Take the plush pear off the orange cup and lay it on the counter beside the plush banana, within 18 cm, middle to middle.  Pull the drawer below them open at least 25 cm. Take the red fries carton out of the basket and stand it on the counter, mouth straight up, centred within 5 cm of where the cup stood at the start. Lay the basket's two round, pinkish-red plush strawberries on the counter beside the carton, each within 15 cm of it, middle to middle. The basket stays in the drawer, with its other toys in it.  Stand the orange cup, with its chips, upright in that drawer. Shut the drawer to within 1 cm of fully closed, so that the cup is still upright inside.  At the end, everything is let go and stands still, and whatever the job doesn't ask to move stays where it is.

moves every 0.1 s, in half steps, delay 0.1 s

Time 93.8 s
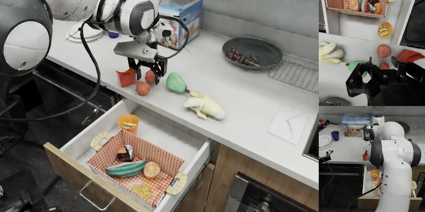C541 R490637443503600501409502542069e436535340

R462462432502504514495
R446488393506506519488
R434502361508504522492
R423506336513506524485
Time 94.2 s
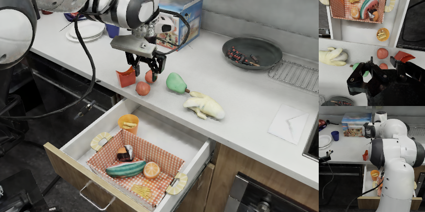C541 R487633434496600503411495545056e433528333

R416506319514506522492
R412502311516508521485
R411502310517508520492
R409500311519508518484
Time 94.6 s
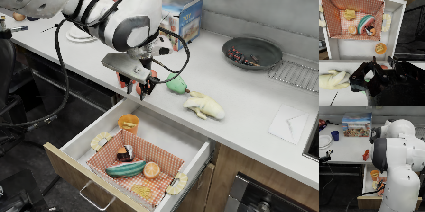C541 R479636411484598510414481548039e425517319

R412500314517508517491
R414500317519508515485
R420500320519508515492
R423498323519510515485
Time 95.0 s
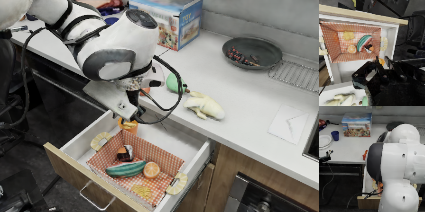C541 R468638386474595518419468550022e412510307

R422498326519510515491
R421500340519508515487
R423502355519508515493
R431524385518506511492
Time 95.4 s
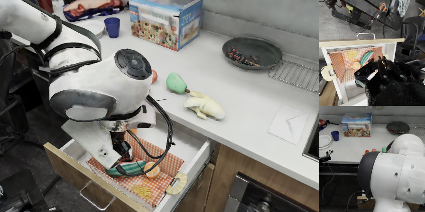C541 R460641361467591524425459552006e402507297

R439546409515504508500
R449572438511502504500
R460592458508502501500
R475596477507500499500
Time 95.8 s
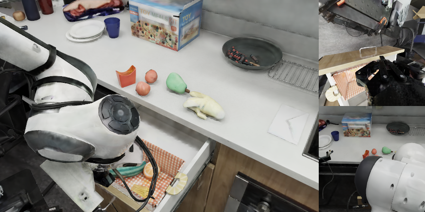C541 R452650348464589529427454551003e400507295

R485596489507500499500
R500584506
R509572516
R517548525
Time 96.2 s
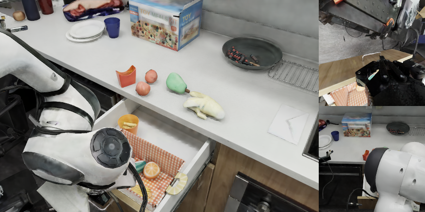C541 R449663346464589529427454551003e409508300

R523528533
R522512531
R518502527
R513498521
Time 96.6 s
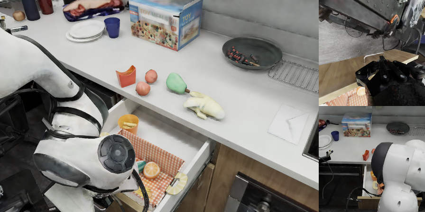C541 R451667348464589529427454551003e416510303

R510498515
R508498515
R508498515
R508498512
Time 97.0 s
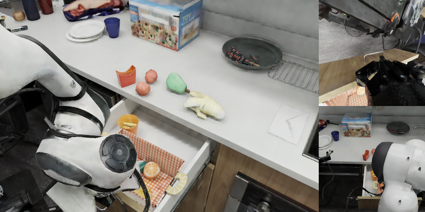C541 R451667349464588530427453550003e416510304

R507498508
R503500503
hold
hold
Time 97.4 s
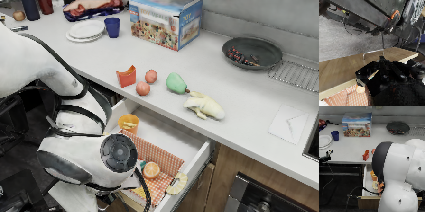C541 R452667350465588531427453550003e417510304

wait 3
R504500505
R508500512
R516500521
R521500530502502499496
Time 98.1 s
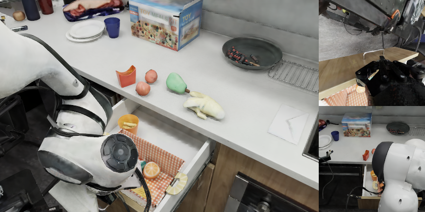C541 R453667351465588532427453549003e417510304

R528502542503504497514
R537502555505506496500
R550502576507506496500
R562502589509506492491
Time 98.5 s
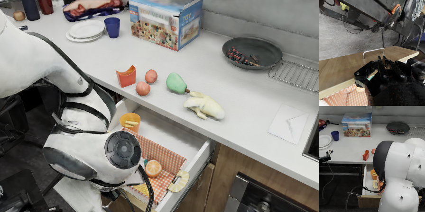C541 R455667355466588533428453550018e420512306

R573504601515510490486
R576506611519512486489
R576506617524514485500
R576508617525514483500
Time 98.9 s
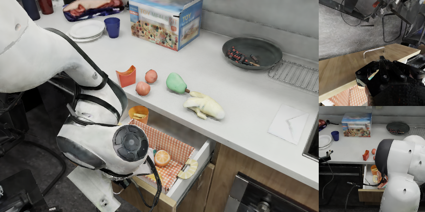C541 R465668368474587542428453551003e425514311

R574510616525514483500
R573512614525514483500
R572512613525514483496
R572512613525514483514
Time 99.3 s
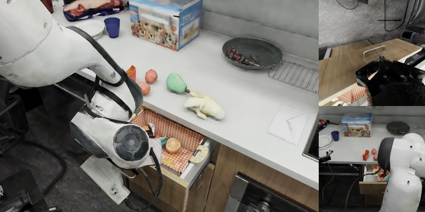C541 R474669382485583554427454551003e431518316

R573512614527514482500
R576512614527516482500
R579512614527516482491
R580512613527516482486
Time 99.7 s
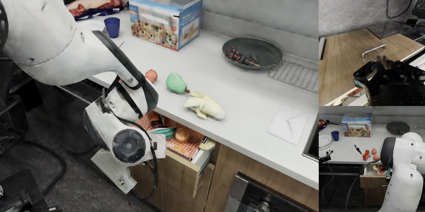C541 R483670396497576565428453551015e437523321

R579512614527514482489
R577510613527514482500
R572508604525512486500
R566506597521510490500
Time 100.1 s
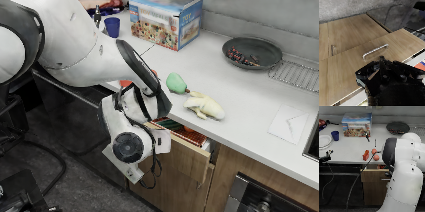C541 R492672409509568573427454551003e443530326

R556502579515506492496
R545500564510502496514
R539498554507502496500
R535496546506502498500
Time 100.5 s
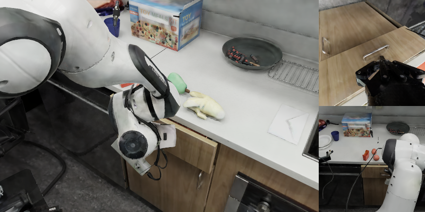C541 R497673418512564576427454551012e446535330

R530496540504502499491
R529496536503502500486
R522494528504502502489
R514494525
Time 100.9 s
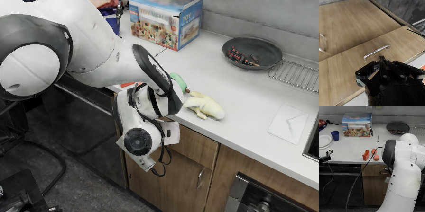C541 R500673421513563576427455551003e447537331

R510494521
R507494517
R506494516
R506494513
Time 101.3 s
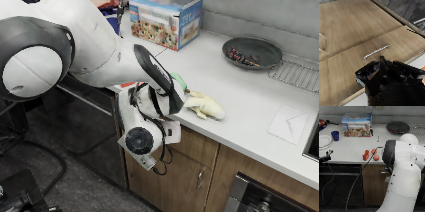C541 R501673422514563577427454551003e447538332

R506494513
R505494512
R502494509
R500494506
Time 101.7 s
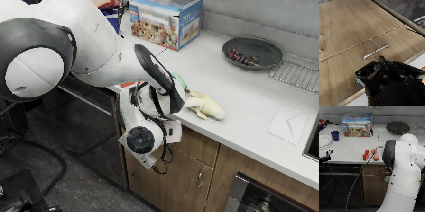C541 R502673423514562577428453551003e448538332

R498496501
hold
hold
hold
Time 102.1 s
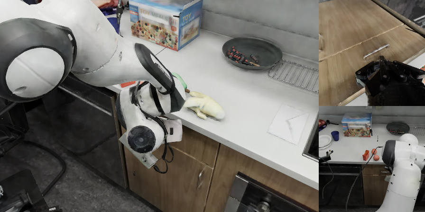C541 R502673423513562577428453551003e448538332

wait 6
R494492490
R492484478
R483472456500498500514
R476458433500498500509
R471448409497500500540
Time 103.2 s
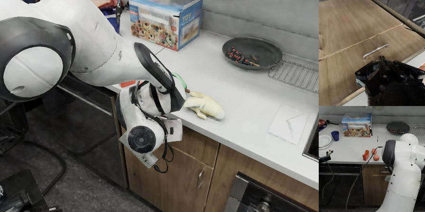C541 R502670422513561578427453549016e446536330

R464444388497500500531
R458444382497500503540
R454444384497500503540
R457456399497500503540
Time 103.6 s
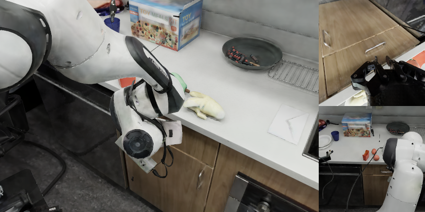C541 R500662411513561578427453549044e442528324

R460466418497500503540
R466480440497500503534
R472492456497500503524
R478498466496500501515
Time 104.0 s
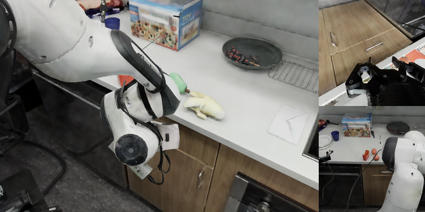C541 R497658405513561578427453549083e437523319

R482502470497502500505
R485504471
R488502474
R494500481
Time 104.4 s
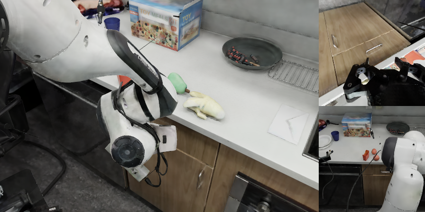C541 R495659402512563577427453550088e436522319

R499496493
R502496499
R504498502
R505500503
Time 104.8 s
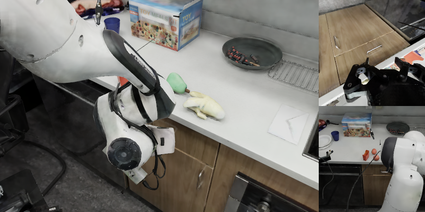C541 R495658400513563577427453550088e435521318

R503502503
R503504503
R503504503
R501504502
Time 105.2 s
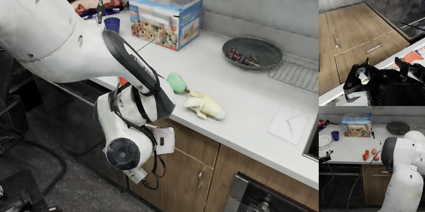C541 R495658401514562577427454550088e435521318

R501504502
R501504502
R501504502
R501504502
R501504502
R501504502
R501504502
R501504502
hold
R503500503
R503500503
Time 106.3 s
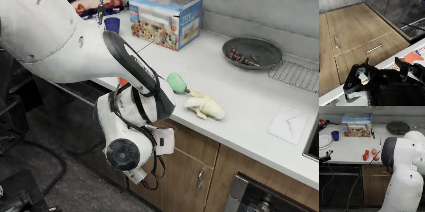C541 R495658400513562577427453550088e435521318

R504498502
R504500502
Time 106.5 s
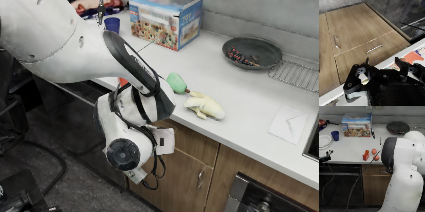C541 R495658401513562577427453550088e435521318

done
